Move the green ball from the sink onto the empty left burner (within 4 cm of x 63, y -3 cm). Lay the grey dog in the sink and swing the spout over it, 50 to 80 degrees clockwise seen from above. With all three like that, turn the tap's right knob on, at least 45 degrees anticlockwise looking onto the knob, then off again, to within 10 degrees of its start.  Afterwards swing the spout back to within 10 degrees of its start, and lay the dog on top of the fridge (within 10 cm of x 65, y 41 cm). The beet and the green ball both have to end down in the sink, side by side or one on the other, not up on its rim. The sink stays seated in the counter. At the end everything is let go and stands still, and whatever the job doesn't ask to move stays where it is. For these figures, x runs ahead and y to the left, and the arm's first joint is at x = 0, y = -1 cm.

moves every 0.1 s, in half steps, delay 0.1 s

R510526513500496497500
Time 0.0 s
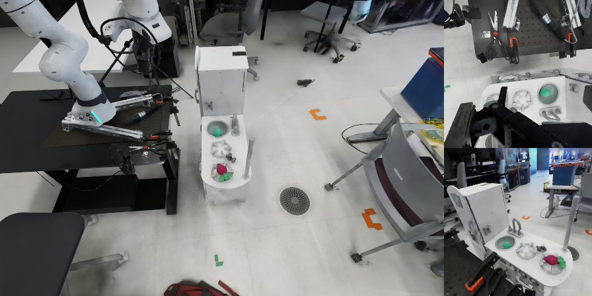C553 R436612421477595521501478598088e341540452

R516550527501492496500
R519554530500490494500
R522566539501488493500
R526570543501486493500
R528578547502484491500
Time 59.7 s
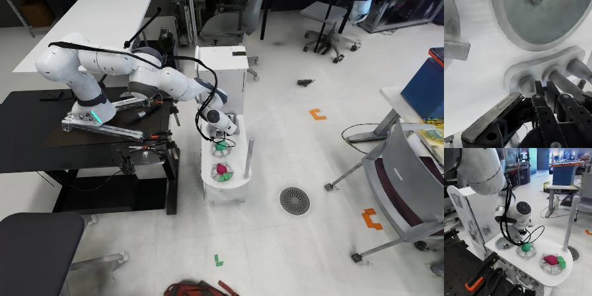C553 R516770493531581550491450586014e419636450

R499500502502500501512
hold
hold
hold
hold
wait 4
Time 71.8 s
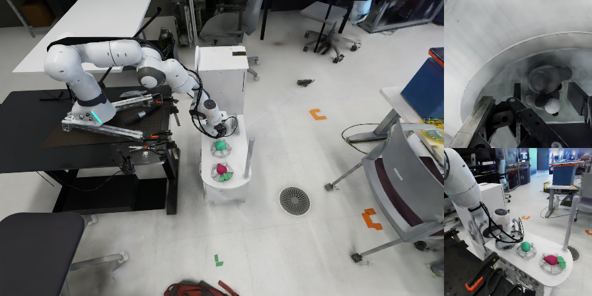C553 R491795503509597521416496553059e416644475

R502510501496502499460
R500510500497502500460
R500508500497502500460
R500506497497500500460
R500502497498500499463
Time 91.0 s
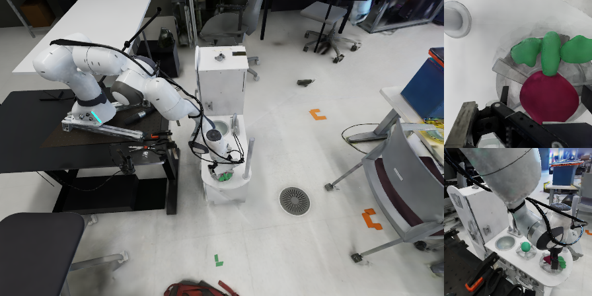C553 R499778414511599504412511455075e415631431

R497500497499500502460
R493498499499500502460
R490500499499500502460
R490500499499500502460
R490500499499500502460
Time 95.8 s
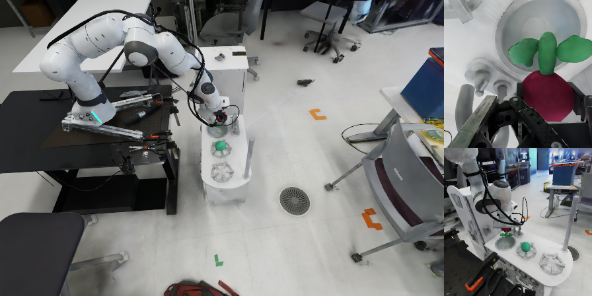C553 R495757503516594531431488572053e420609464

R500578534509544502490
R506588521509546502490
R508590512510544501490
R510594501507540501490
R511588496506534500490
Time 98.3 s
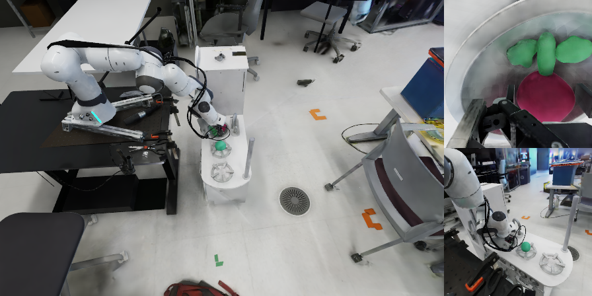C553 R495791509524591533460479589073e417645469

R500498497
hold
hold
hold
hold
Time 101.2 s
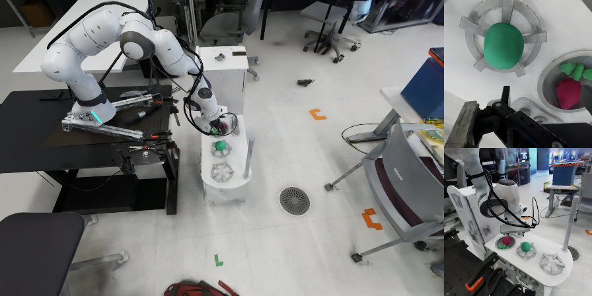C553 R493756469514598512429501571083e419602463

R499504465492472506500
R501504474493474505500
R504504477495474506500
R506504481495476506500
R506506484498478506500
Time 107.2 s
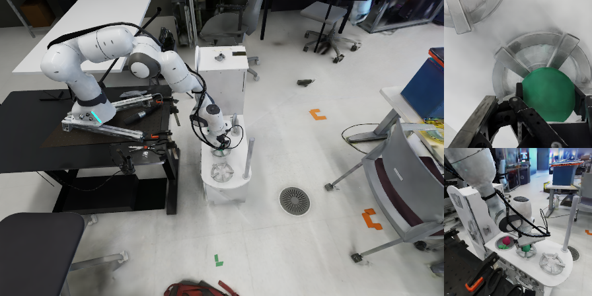C553 R496777458508600506416504555055e421623461

R501500498498500499460
R500498500498500499460
hold
hold
hold
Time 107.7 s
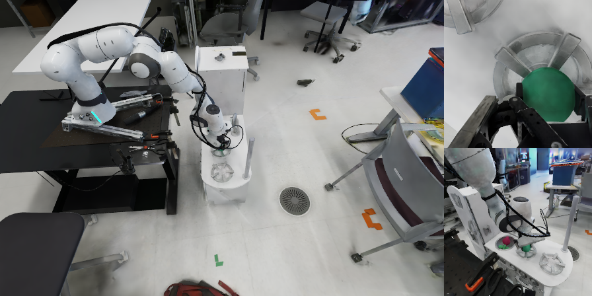C553 R496777457509599506417504555054e421623461

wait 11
R498466506502496501490
R497432513503490500490
R492426540504484501490
R484430568506478500490
R477442591507472501490
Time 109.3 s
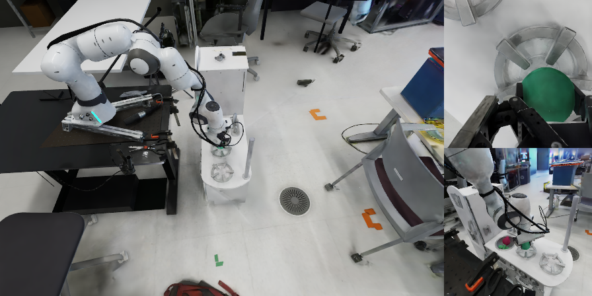C553 R496771461509599506415505552054e421618463

R476460574504476501490
R477476573504476501490
R479488574506476500490
R480494585506474500490
R487494568504478498490
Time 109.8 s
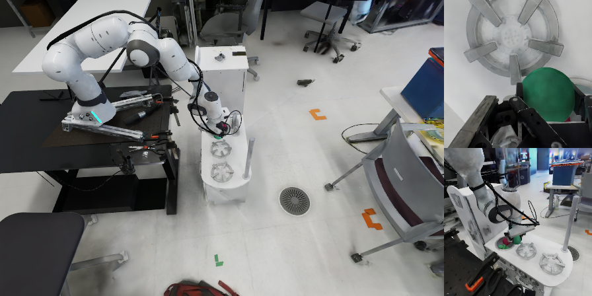C553 R492768477507599510409502541054e420612467

R490506567504476498490
R490518570505474497490
R490530576507472498490
R495530559505478497490
R504552545505478497490
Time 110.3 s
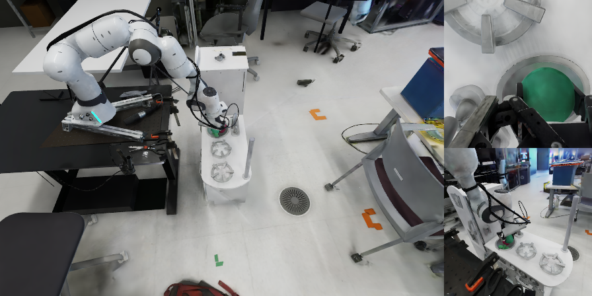C553 R487770490505599513404501529054e420614471

R512564532507478495490
R519572524507478495490
R520572520507480495490
R522552514507486495490
R525544511507490495490
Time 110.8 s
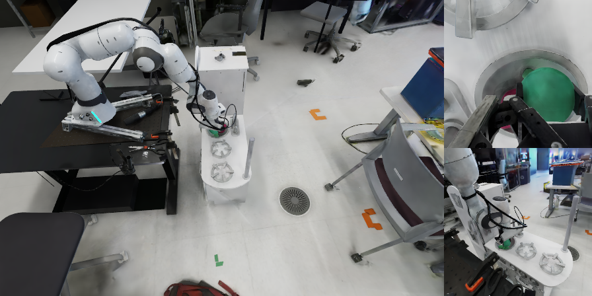C553 R485779494504599513402501520054e420622472

R528536508507492495490
R526532506507492495490
R523530507505492497490
R522530505507494498490
R520528504507494498490
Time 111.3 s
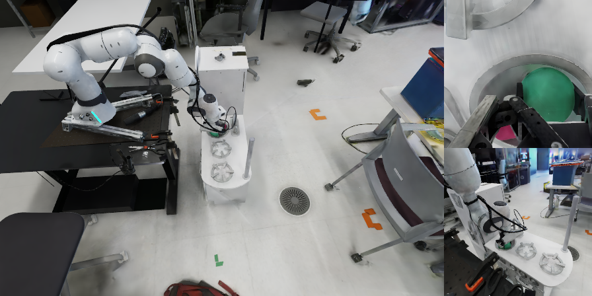C553 R486785495504599514401502517054e420629472

R519528506507494498490
R517526504507494498490
R516520506506494500490
R516514506506494500490
R516508506506496500490
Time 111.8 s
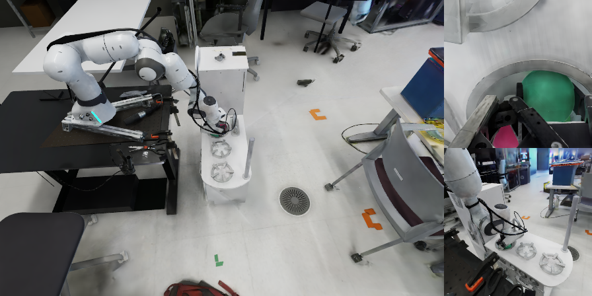C553 R487789495505599514401503516054e419632472

R516506506506496500490
R515504505506496500519
R515504505506496500519
R510506503506496500519
R507504501504498501512
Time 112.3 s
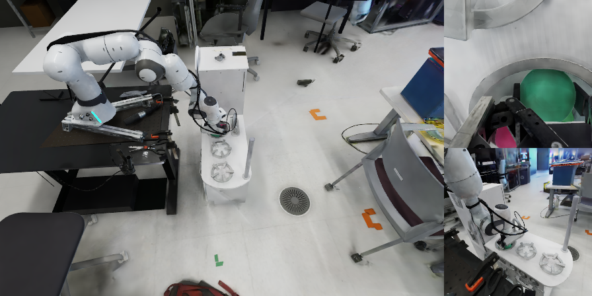C553 R488789495505599515401503515069e419634471

R503504500
hold
hold
R499500504
hold
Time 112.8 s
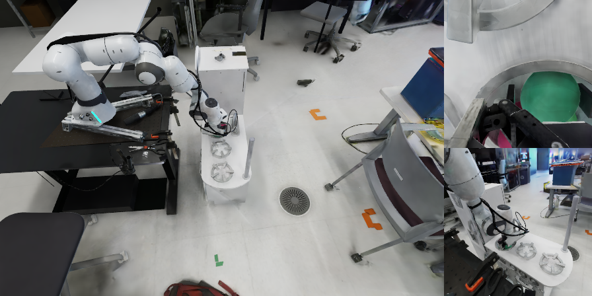C553 R489790495505598517401502515073e419634470

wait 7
R497472495
R496448489
R493410484500500500516
R487378478500500500516
R477356475499500502513
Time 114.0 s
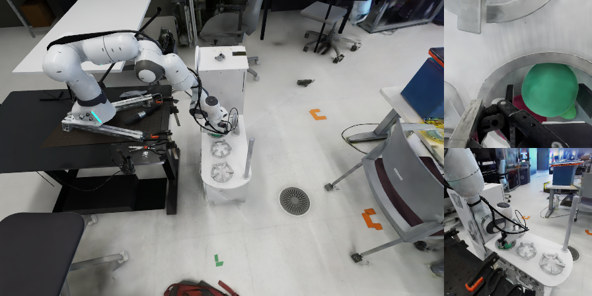C553 R490783495505598517401503514084e420628470

R467346474
R457344476
R450346478
R453384481
R456424484
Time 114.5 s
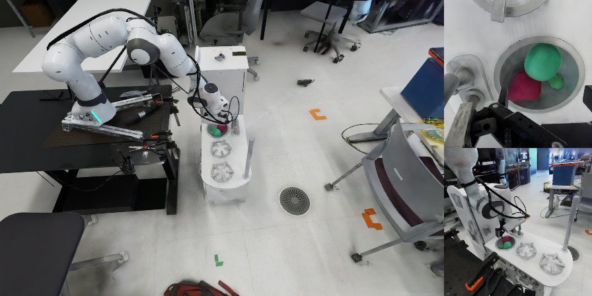C553 R490760493505599516401503513088e420608468

R461458487
R468480491
R474488494
R481488494
R490484497
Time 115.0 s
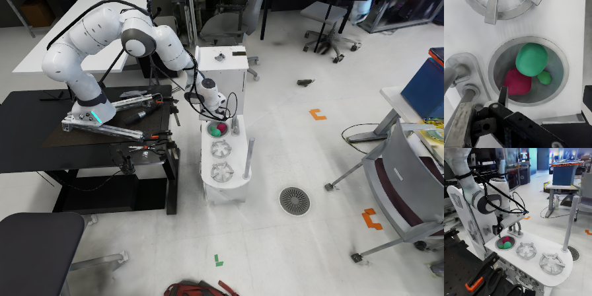C553 R485756492503599516401501513088e418600467

R497484497
R500488500
R502494501
hold
R502504501
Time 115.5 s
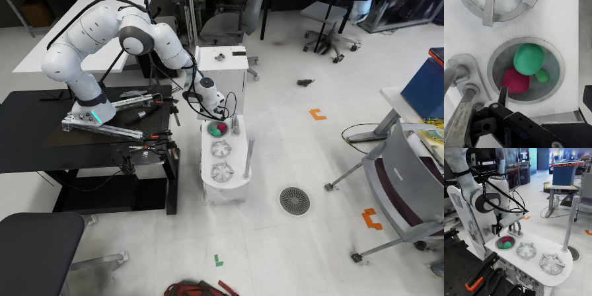C553 R485754491504599516401502515088e418598466

R502506501
R503506500
R503506500
R503506500
R503506500
R503506500
R503506500
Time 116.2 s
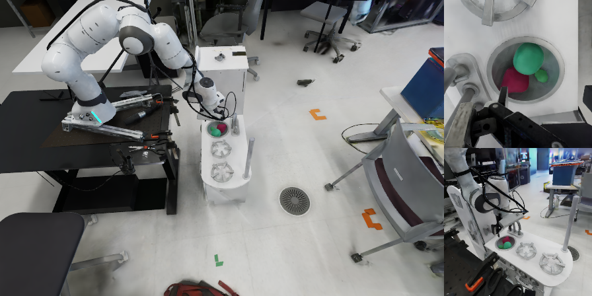C553 R485754491504599516401502514088e418598466

R503506500
R504506501
R504504501
R504502501
R504502501
R504500501
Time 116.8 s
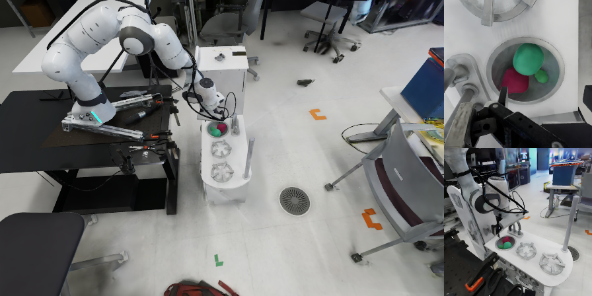C553 R485754491504599516401502514088e418598466

hold
hold
hold
hold
hold
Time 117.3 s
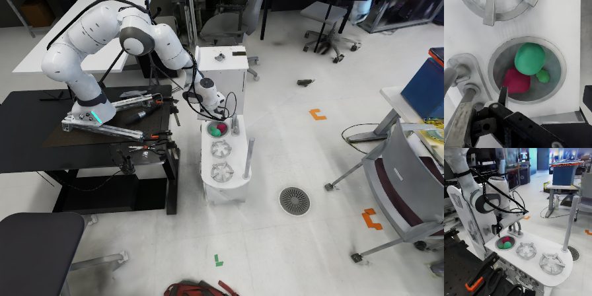C553 R485754491505599516401502514088e418599466

hold
hold
hold
hold
hold
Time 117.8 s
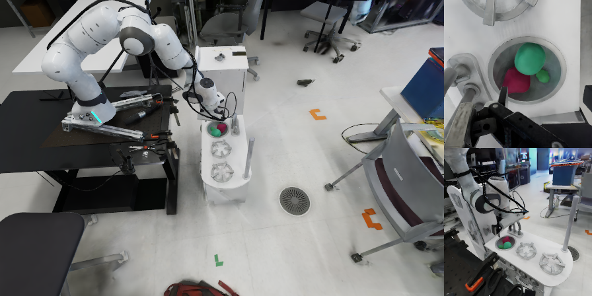C553 R485754491505599516401502514088e418599466

hold
hold
hold
hold
hold
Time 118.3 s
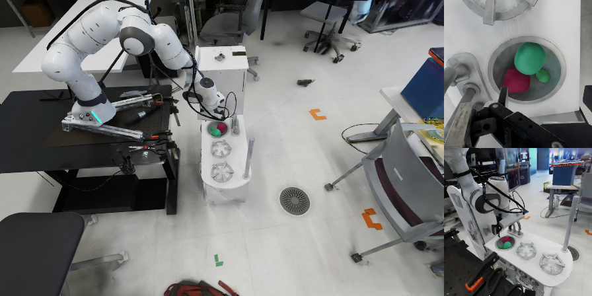C553 R485754492505599516401502514088e418599466

done
